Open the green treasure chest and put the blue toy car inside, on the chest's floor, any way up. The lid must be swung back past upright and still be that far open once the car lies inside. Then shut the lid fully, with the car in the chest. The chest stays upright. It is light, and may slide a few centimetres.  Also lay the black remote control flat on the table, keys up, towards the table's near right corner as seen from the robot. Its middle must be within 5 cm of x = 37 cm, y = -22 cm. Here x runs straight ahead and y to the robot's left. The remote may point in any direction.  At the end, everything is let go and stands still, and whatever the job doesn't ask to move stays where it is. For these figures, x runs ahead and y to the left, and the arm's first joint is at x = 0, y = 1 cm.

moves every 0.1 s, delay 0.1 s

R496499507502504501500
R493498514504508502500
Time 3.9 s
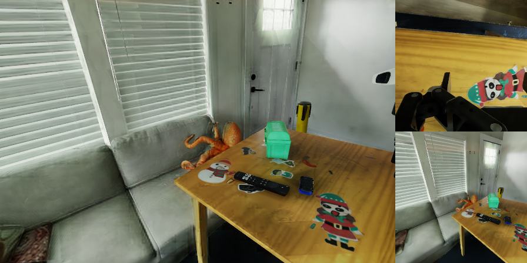C522 R595568334490599490434486426087e683478255

R487497525507514504500
R483496534509519506500
R481496539510522506500
R481497541511523506500
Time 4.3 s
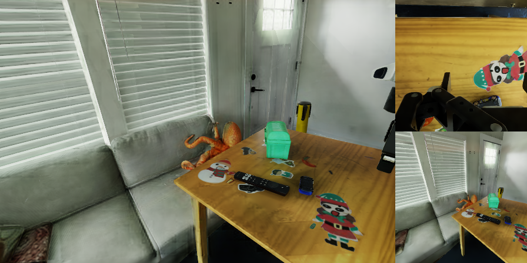C522 R591566340484599498426487434087e681477255

R480497541511524506500
R480497541511524506500
R480497541510524507500
R480497541510524507500
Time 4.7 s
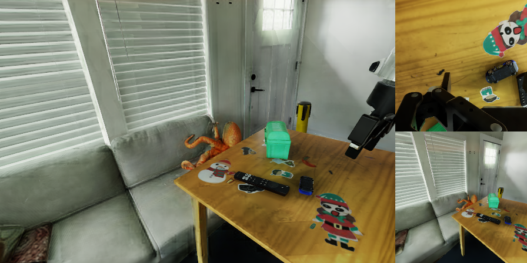C522 R585565352479597514413488451087e676475255

R480496542510524507500
R480496543511524506500
R480495544511524506500
R480494545511524505500
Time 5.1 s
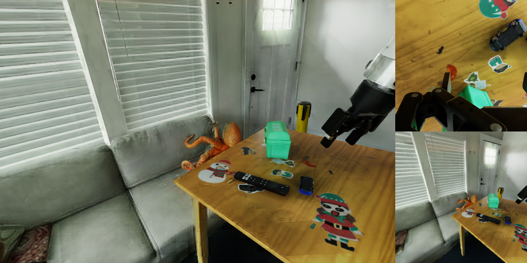C522 R579564363476593529405484472087e668473256

R479494545511523505500
R479494546511523506500
R478494546511523506500
R479495543510522506500
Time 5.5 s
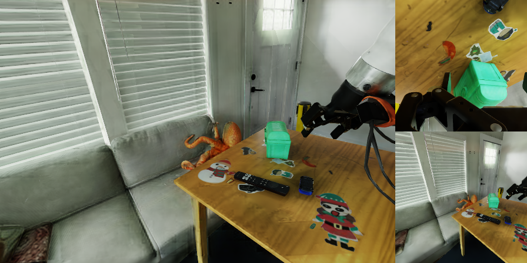C522 R573562374479587545402480493087e658471259

R483496534507517505500
R485496530506514505500
R487495526506512504500
R488494524506511503500
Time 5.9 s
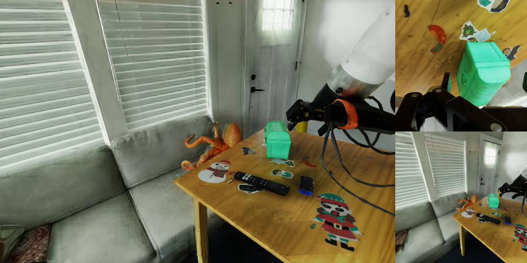C522 R569561383483582554403475508087e648471263

R489495521505509503500
R491495518504508503500
R493496515503505502500
R493496514503505502500
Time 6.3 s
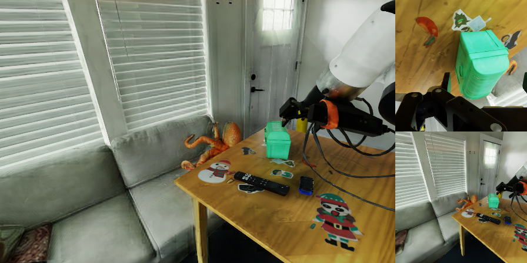C522 R567561387487580559405472516087e643471265

R493496514503505502500
R493496514504505502500
R493496514503505502500
R494497511503503501500
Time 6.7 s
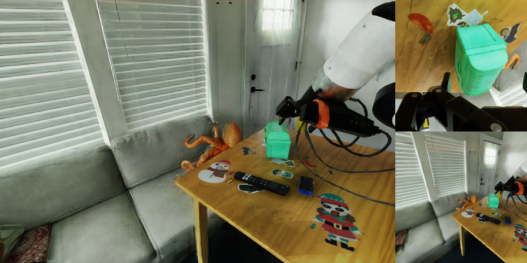C522 R566560390488578561407470520087e641471266

R495497509
R496497507
R497497506
R497497505
